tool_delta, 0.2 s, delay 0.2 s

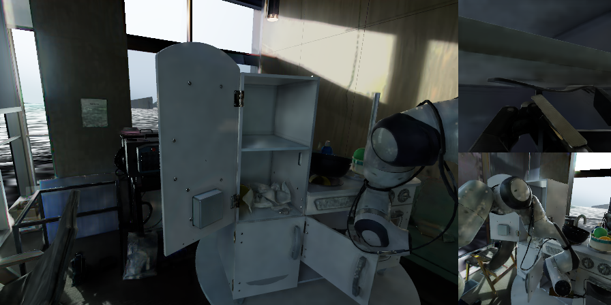R 345 544 824, -64 40 65, -70 2 -71, 60. Camera 746, 1 22 97, 100 -3 0

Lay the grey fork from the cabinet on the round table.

R504502503501500504440
